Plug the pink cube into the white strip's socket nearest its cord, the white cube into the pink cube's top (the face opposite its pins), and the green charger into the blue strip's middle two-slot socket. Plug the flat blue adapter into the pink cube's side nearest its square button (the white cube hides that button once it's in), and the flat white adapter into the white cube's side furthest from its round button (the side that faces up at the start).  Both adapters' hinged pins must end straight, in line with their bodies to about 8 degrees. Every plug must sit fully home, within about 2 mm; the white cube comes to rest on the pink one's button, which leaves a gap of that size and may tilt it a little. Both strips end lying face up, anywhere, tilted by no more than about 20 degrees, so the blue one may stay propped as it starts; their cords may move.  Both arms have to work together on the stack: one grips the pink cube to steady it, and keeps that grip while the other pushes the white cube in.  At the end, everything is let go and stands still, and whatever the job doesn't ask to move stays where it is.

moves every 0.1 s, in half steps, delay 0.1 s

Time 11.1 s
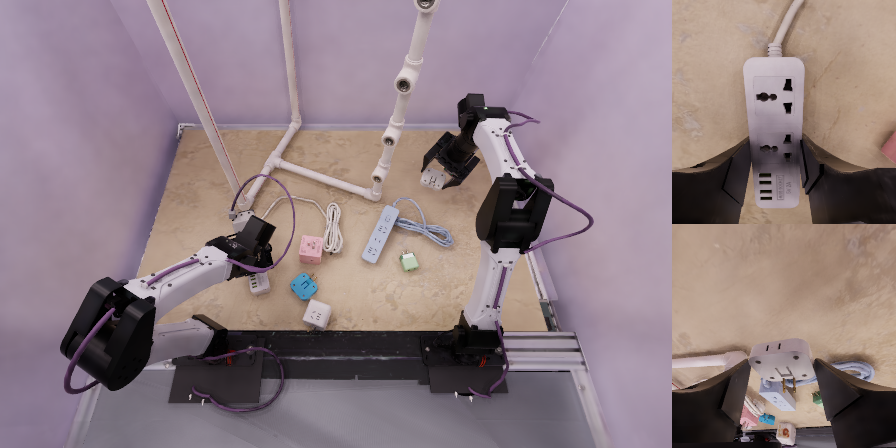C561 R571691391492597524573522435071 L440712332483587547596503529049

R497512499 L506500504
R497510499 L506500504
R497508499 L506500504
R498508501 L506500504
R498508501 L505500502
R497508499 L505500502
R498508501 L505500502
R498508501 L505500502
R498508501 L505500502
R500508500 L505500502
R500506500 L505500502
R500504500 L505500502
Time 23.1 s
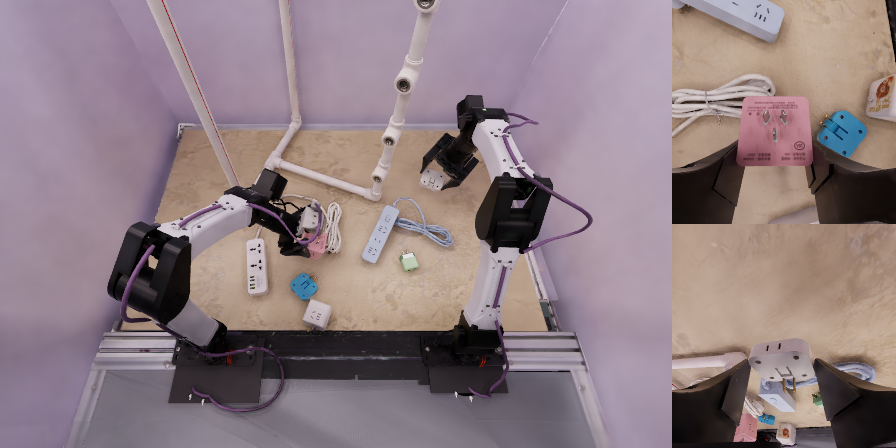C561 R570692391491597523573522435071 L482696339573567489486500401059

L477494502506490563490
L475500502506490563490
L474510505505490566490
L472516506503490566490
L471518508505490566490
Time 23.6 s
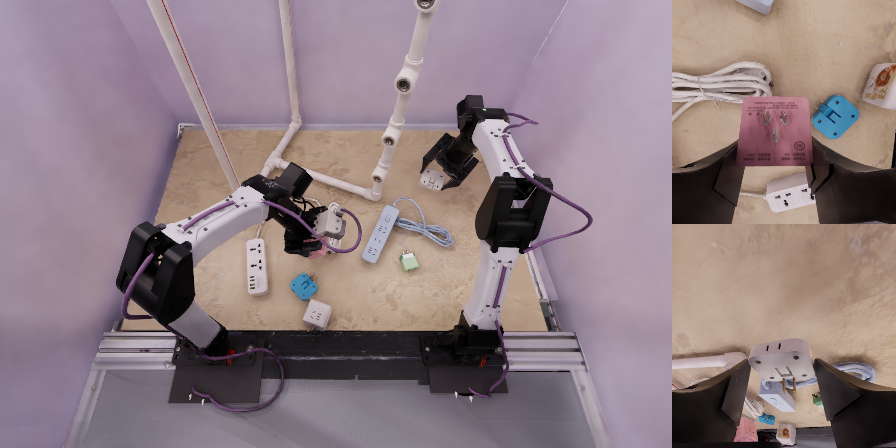C561 R570692391491597523573522435071 L481694338548588493486499401059

L470516507508490567490
L470514507509490566490
L473514508509492566490
L471518508511492565490
L469522509511492565490
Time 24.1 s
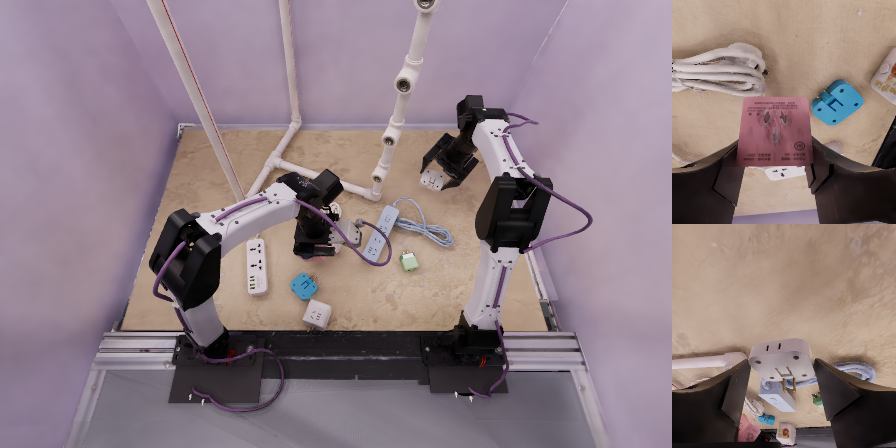C561 R570692391491597523573522435071 L480697337516599495487497401059

L468524507512492567490
L469526509514494566490
L471524508512494562490
L471522508512496556490
L474520510512496547490
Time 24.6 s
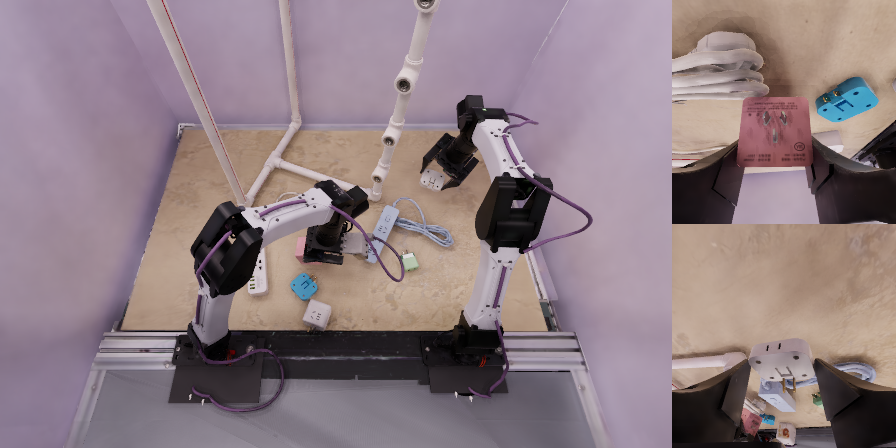C561 R570692391491597523573522435071 L479703337483599499490497401059

L477518508510498537490
L482522508508498527490
L489520509507500521490
L491516510507500516490
L494516511508502514490
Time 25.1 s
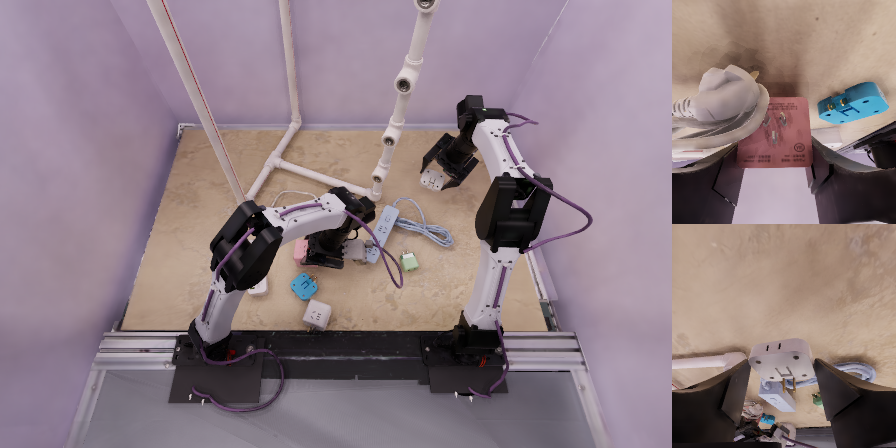C561 R570692391491597523573522435071 L476706337470595499493497400059

L496516511508502514490
L496514511507504512490
L493508510506504513490
L493508510505502511490
L493508510505502511490
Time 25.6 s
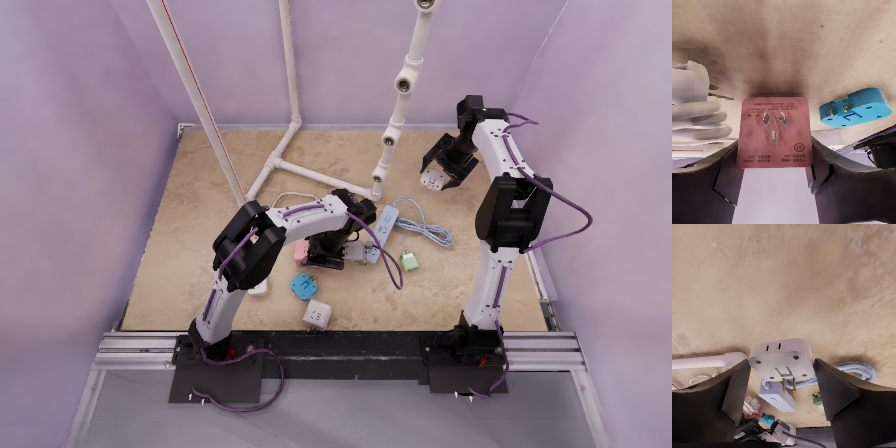C561 R570692391491597523573522435071 L477708337468595500493498400059

L493508510505502511490
L495508509504502509490
L496506506503502507490
L497506503
L499506503
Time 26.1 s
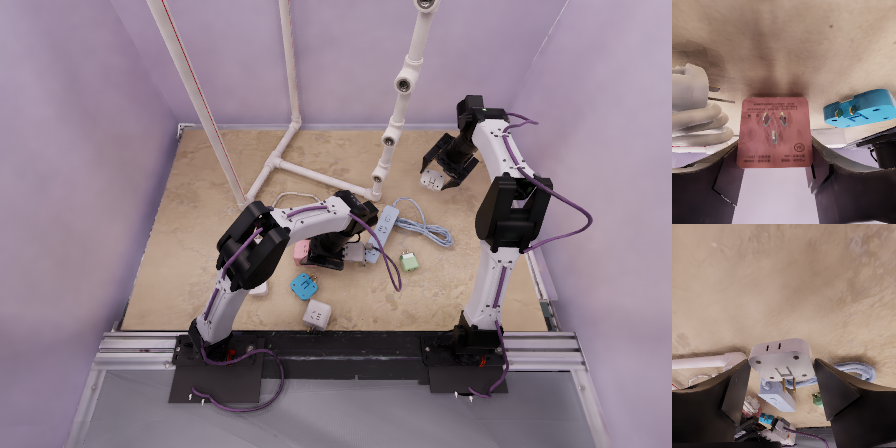C561 R570692391491597523573522435071 L476708338464593503491500400059

L501504502
L501504502
L501504502
L501504502500500500524
L501504502499500498524
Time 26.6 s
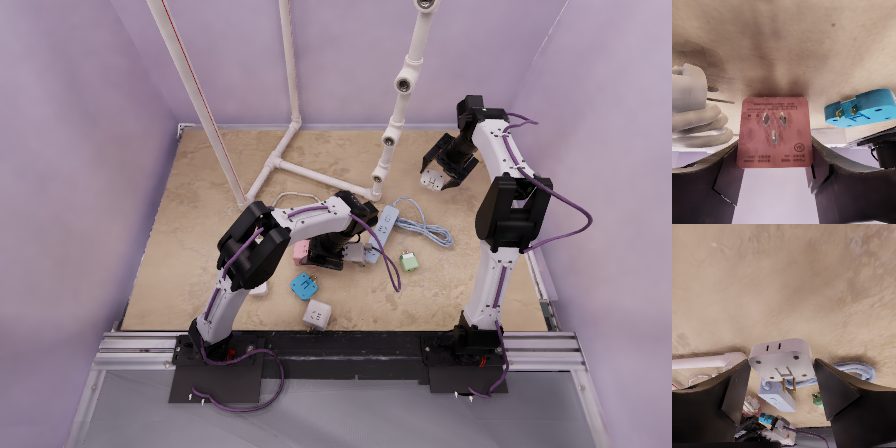C561 R570692391491597523573522435071 L476708338463593503491500400059

L501504502499500498523
L499496498
L497490497
L496490495
L497490497
L507462495
L515434495499498498500
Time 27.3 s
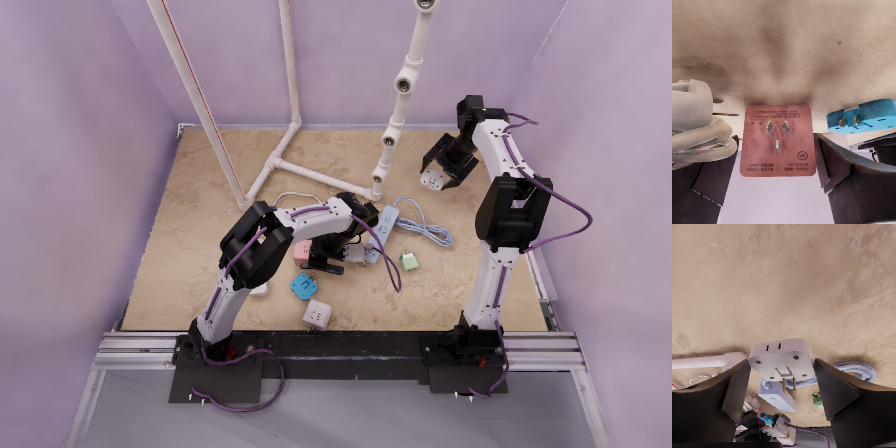C561 R570692391491597523573522435071 L476710339464593503491500400082

L516434497
L525424493506490489500
L527422482508480483500
L534416478514472472492
L542410481519466463492
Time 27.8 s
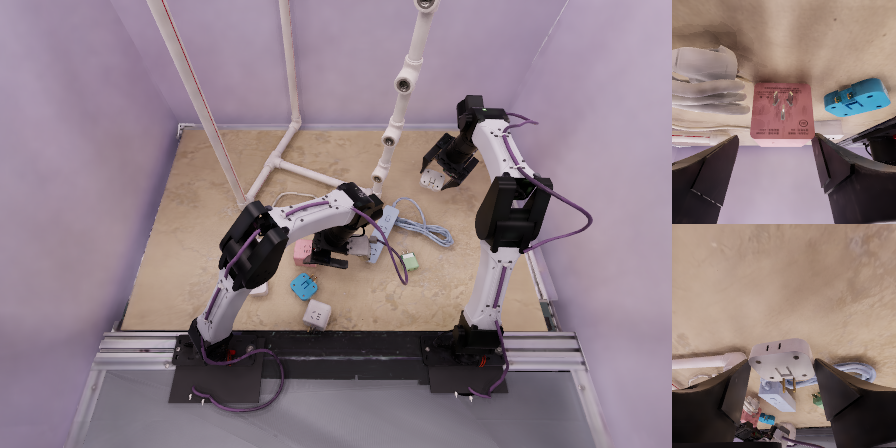C561 R570692391491597523573522435071 L479701339466594503496502400082

R486480482505504507490 L539420480520466461490
R472460466510508513490 L538430483517468464495
R461444452515512520490 L537446486514472468500
R452422451524516524490 L541452488514472468495
R445412459532516527490 L542452492518472466500
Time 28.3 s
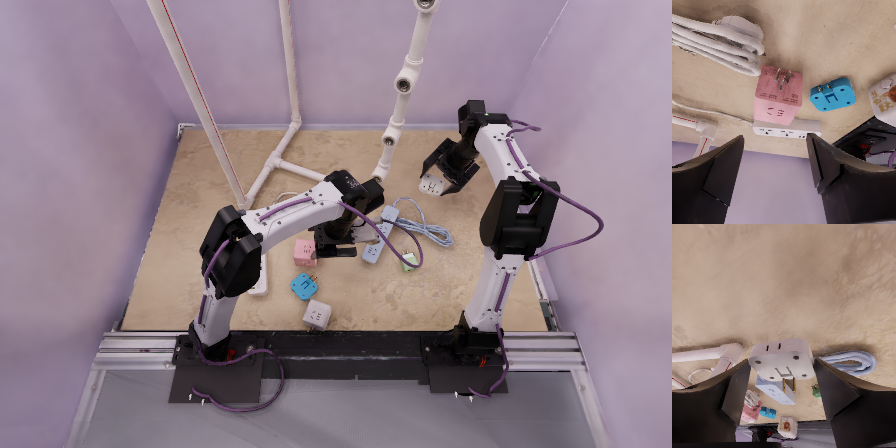C561 R569690384489597523570524433071 L483690337481598508514510402070

R443422464530516528490 L543448494517472464500
R440434463528516529490 L545446493521472462500
R438440464526516530490 L545448493518472461500
R443446464524516529490 L545454493517474464500
R442442462525516531490 L544456491517474464493
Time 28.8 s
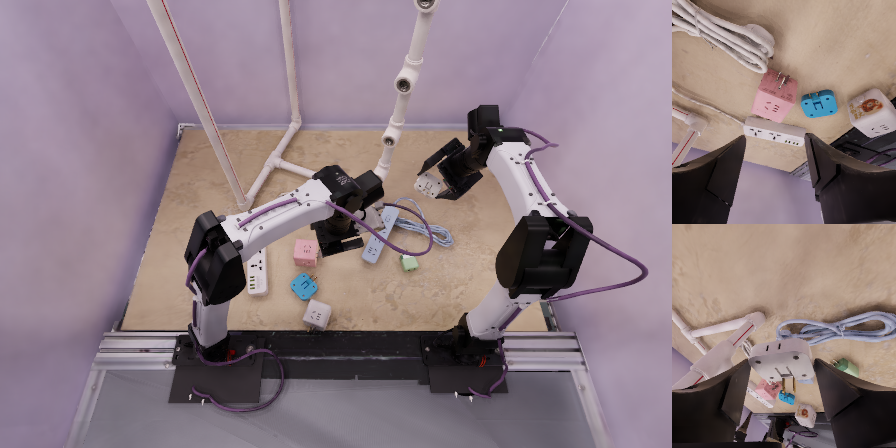C561 R561676374480590539559543431071 L488683335495599515531516406067

R441438461527518532490 L542458492517472464493
R444446463525516531490 L541462493516474467495
R442444462525516533490 L541460495517472464500
R440444463527516532490 L544458496519472463500
R446454467525516531490 L540462496518474466500
